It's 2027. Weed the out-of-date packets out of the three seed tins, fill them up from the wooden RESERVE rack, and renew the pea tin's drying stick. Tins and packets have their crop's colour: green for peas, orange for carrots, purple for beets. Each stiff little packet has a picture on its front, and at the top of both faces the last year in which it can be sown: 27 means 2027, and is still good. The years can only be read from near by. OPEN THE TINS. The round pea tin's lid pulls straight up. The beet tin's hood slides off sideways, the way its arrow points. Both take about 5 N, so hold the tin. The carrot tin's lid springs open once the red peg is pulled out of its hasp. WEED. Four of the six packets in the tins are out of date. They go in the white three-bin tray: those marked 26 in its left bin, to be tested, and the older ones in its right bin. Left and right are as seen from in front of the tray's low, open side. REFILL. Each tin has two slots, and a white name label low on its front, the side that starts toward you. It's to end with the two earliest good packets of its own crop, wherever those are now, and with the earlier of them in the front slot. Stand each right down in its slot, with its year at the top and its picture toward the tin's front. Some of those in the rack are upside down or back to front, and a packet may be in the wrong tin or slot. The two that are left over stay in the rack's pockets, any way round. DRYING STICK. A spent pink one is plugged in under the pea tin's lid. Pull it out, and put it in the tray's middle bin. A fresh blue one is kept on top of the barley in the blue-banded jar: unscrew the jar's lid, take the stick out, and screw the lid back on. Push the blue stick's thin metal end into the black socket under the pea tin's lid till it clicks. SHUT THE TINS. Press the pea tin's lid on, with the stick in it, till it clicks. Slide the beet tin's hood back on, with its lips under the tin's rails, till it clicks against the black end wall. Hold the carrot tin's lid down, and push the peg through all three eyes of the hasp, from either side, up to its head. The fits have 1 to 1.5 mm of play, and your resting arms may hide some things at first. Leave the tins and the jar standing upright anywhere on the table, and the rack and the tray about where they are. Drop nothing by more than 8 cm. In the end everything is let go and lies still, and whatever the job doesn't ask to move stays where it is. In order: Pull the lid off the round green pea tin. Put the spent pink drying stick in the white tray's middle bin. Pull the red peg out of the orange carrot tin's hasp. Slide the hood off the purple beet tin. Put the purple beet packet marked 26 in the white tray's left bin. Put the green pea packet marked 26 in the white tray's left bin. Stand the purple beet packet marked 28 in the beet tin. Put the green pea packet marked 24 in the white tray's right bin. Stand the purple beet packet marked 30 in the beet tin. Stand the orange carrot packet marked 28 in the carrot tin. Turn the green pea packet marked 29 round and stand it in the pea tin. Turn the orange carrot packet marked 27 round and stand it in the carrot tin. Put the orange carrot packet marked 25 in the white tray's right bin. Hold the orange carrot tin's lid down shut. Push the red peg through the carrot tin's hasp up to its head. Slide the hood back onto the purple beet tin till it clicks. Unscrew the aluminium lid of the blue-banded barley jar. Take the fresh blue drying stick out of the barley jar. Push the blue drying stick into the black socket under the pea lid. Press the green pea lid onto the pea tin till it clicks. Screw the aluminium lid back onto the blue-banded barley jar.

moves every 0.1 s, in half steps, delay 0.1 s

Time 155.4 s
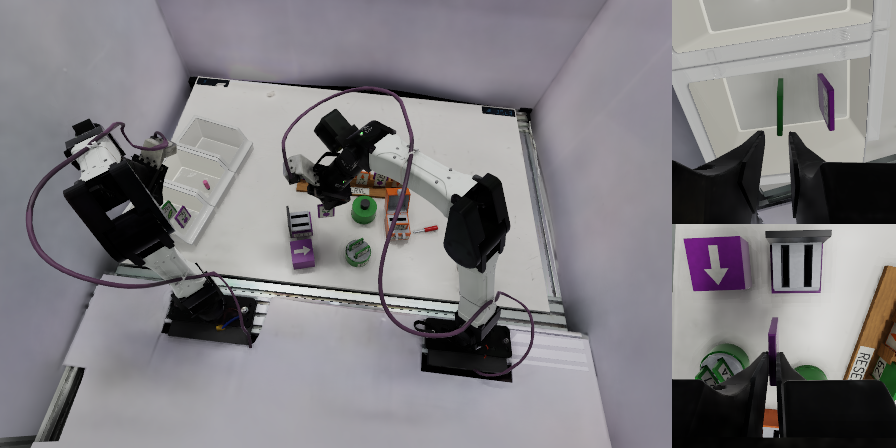C562 R495686361449585491486502599006 L393695373519592534588500452021

R416520501505502506496 L505466493
R416528501505500508496 L504470496
R438544501505500506496 L500470500
R456554499 L498470502
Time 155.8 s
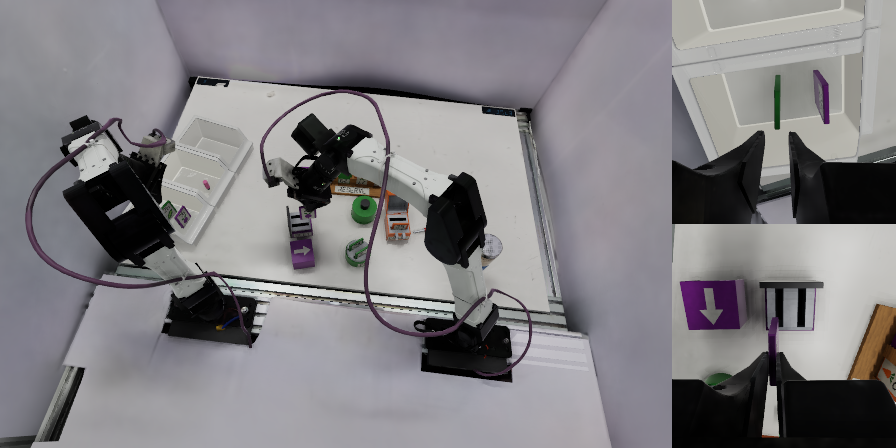C562 R485691361448585490484501599006 L394694372520592533588497452021

R470538501504502504496 L498472504504498504500
R480528500 L498480502
R480514500 L500492500
R482512498
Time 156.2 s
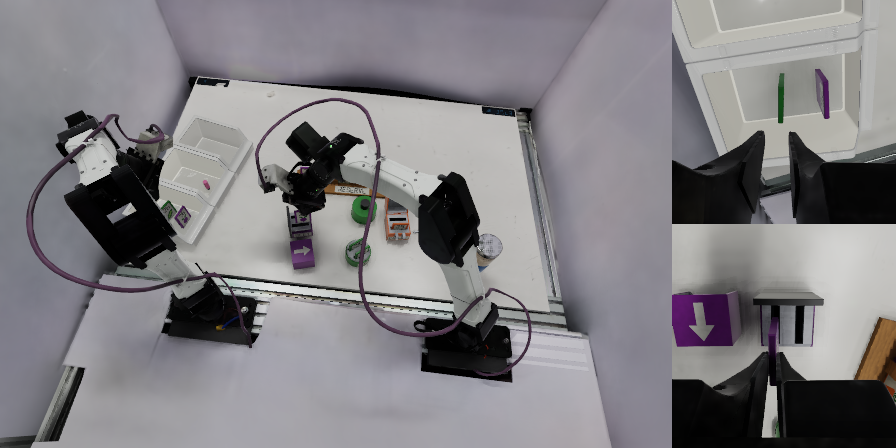C562 R484694362448585491484500599006 L393690372518592535588501452021

R483512496
R483512496
R487512493
R493512495
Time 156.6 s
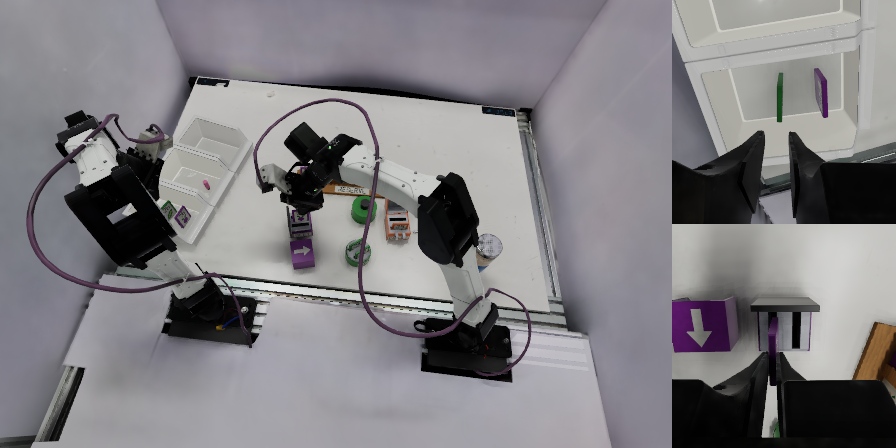C562 R482694361447584492484499599006 L394690372518592535588500453021

R500510498
R502504502
hold
hold
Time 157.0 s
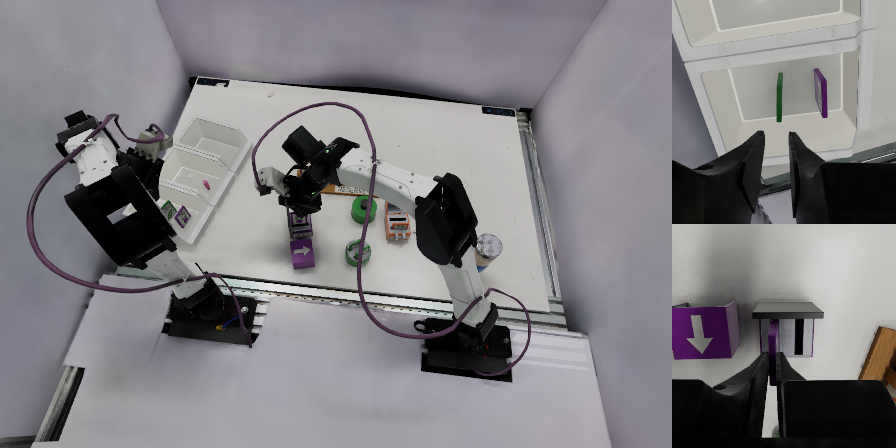C562 R481696361447584493485499599006 L394690372518592535588500453021

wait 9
R500504500
R500510500500500502496
R502516500
R502518500
R498506502
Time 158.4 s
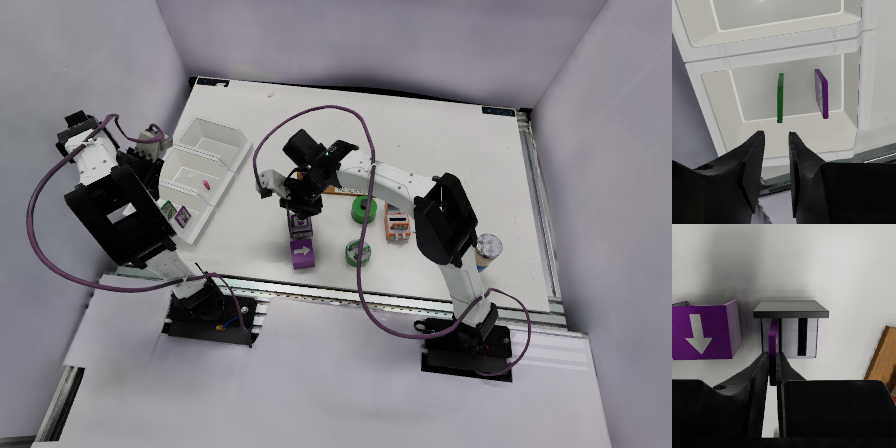C562 R482699360448585492485500599006 L393691372518592535588500453021

R496498502
R494488503
R494486503
R494486503
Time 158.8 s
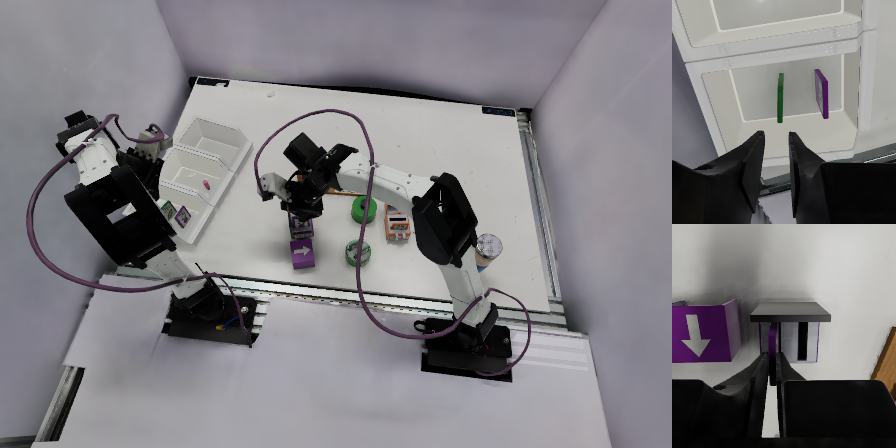C562 R483700360448585492485500599006 L393691372518592535588500453021

R494486503
R494486503
R494486503
R496486502
R496486500
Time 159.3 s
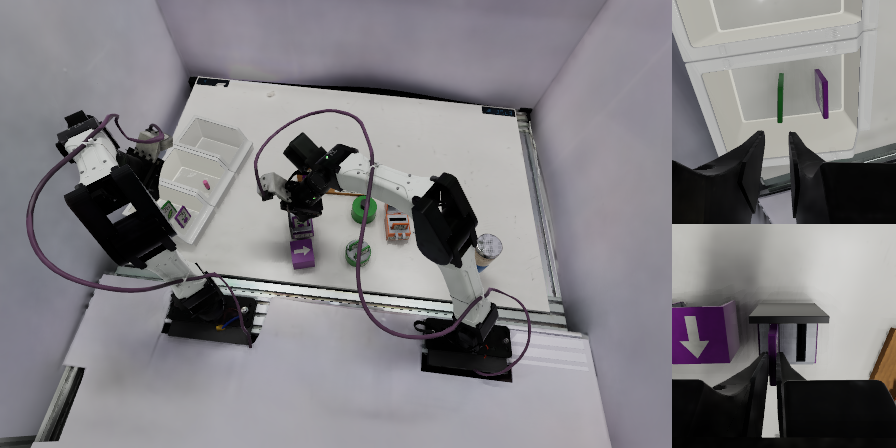C562 R482700360447585492485500599006 L393691372518592535588500453021

R496486500
R496488500
R496486500
R496488500
R496490500
R498494500
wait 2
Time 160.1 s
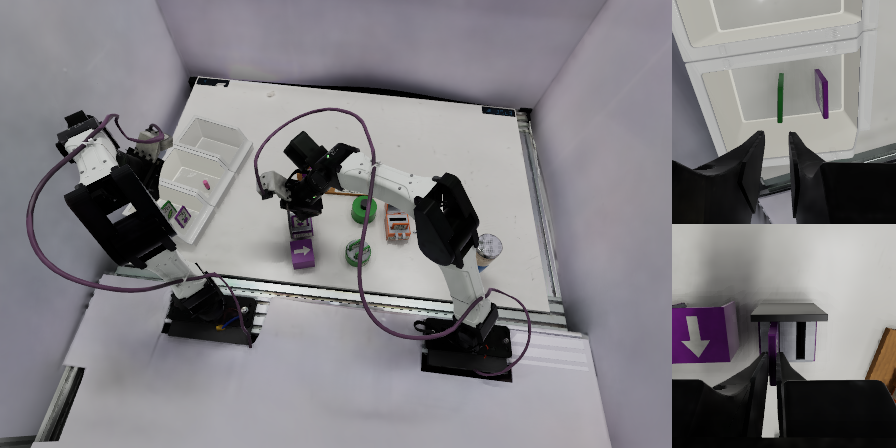C562 R482699360446584493485499599006 L393691372518592535588500453021

hold
R496514502
R494528505500498502496
R500544502
R506558499498500496496
R508548499
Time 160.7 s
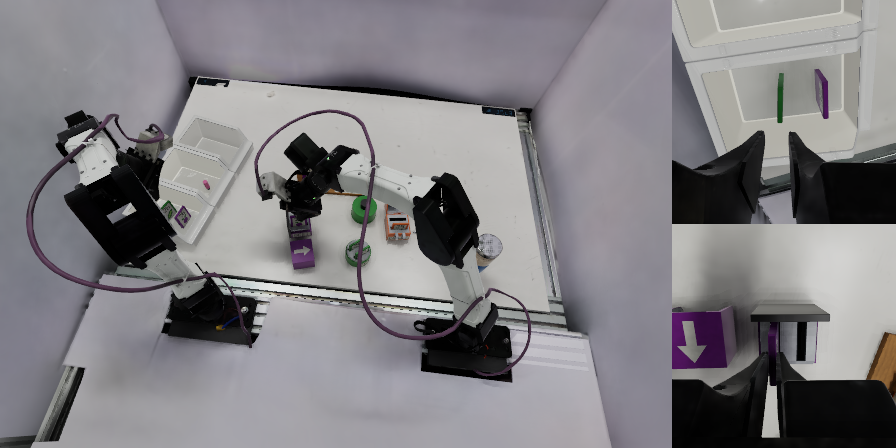C562 R482702360445583493484498599006 L393691372518592535588500453021

R506532501
R506526501498500496514
R508528499497500494513
R508526499497500494511 L532502495
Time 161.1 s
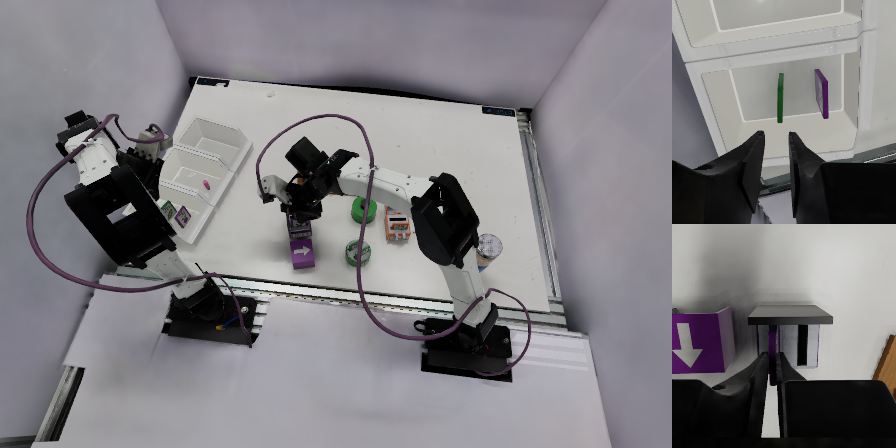C562 R481703361444583493484498599017 L393691372518592535588500453021

R510526499495500494500 L563502491498502500500
R515496494495500492500 L609500480
R519464490493500491500 L636484477502500504500
R532446501493500491500 L650478474505498506500
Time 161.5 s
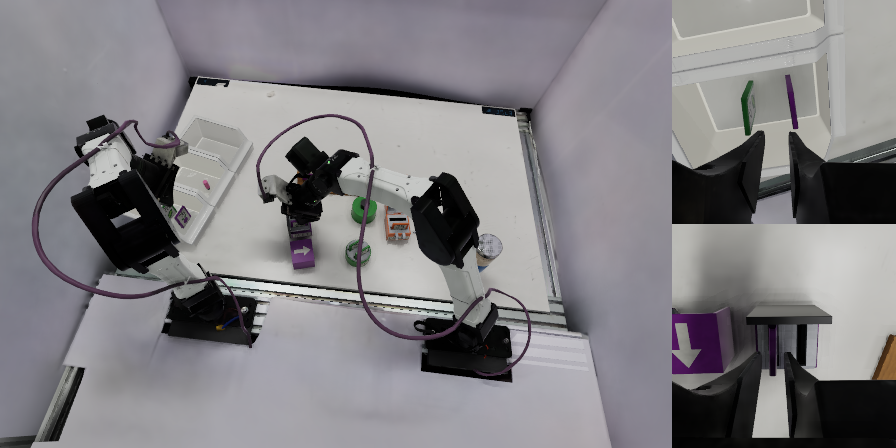C562 R482703360446584492484499599018 L408694369521593530586496449021

R542428516497500494500 L650480472504494504500
R577432542500502496509 L648488474502492502500
R613438560500502496509 L646494476502490500500
R637438578500506496507 L645492480504490500500
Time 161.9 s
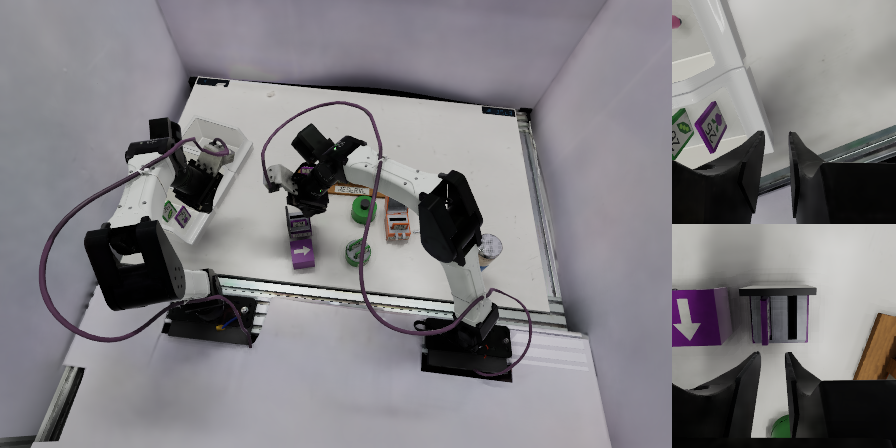C562 R490696366447585493487500599025 L434692363522594528582498442021

R646438587502506498500 L643492485508492499500
R644448587502508498500 L645490486510494499500
R644460581500508498500 L648488490512498497500
R639476577500510498500 L654488489511502495500
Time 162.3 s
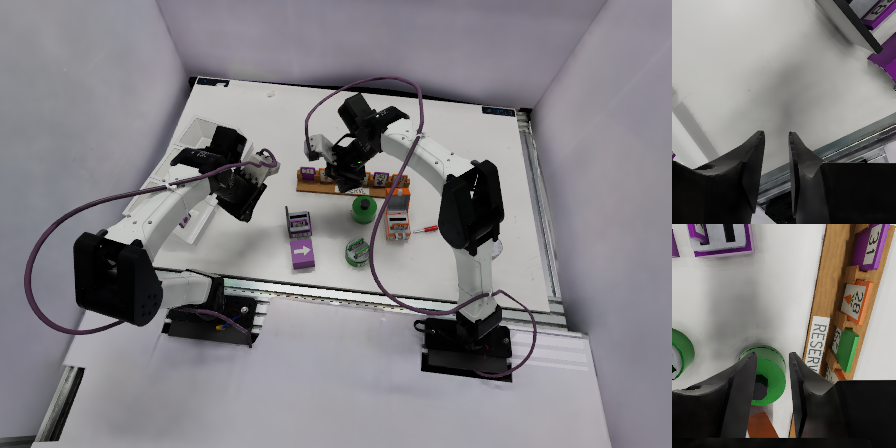C562 R514691384447585499497498600026 L458693358523594526576499435021

R633488578498512498500 L660488491510504495500
R611512562494512499500 L666484494509506493500
R592534546488510497500 L675472501513506491500
R552560518486504498500 L679468501515508486500
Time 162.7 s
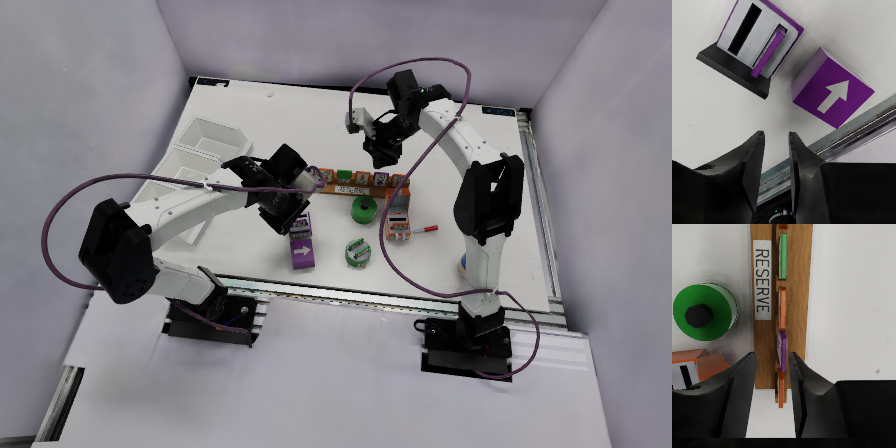C562 R535688399447584509508495600026 L482695351524595520567499425021

R522572502488500497500 L681468497515510486500
R499556490490496499500 L671472496513510489500
R491540489492496499500 L662472494511510489500
R489522495 L637478501511506487500
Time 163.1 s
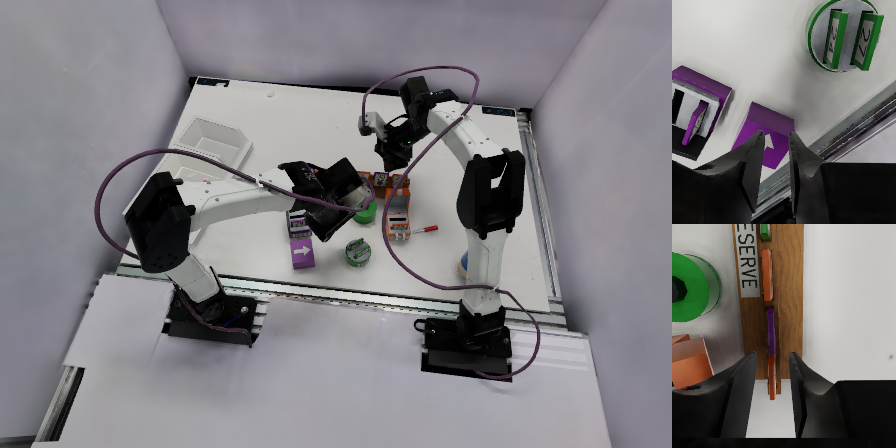C562 R539695399448585506509498600026 L507695347527595518558500418021

R489518495 L615482504511504487500
R489518493494496501500 L573500508509500487500
R491518493494496501500 L550516513509498489500
R491516493494496501500 L532510517509496489500
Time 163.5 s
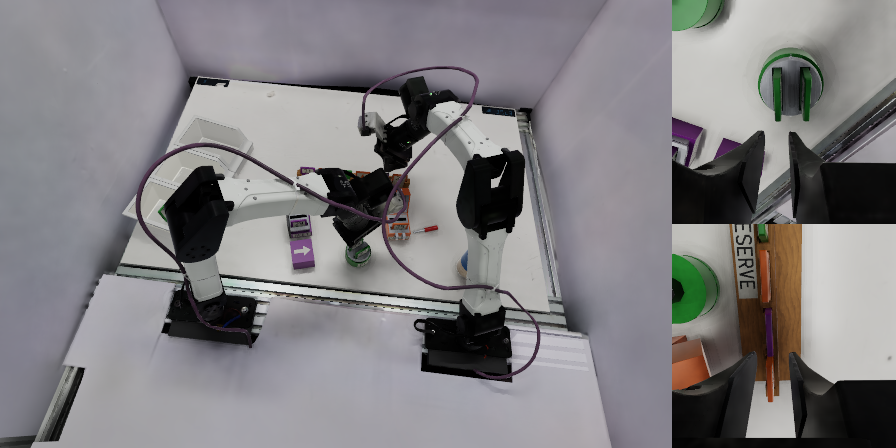C562 R539695400448585506509498600026 L519698345529594518554499416021

R493512493 L522504516509496491500
R493504495 L515498512507496493500
R498498496 L513494511507496493500
R500496498 L511494509506496495500
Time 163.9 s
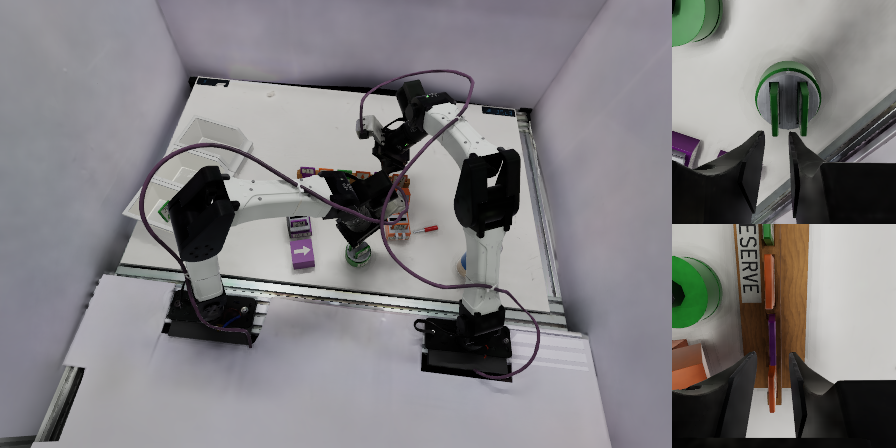C562 R537697399448585504507500600026 L520699346531593519554499416021

R502496498 L509494509506496495500
R502496498 L509492507506496495500
R502496498 L507494505
R502496498 L504494504
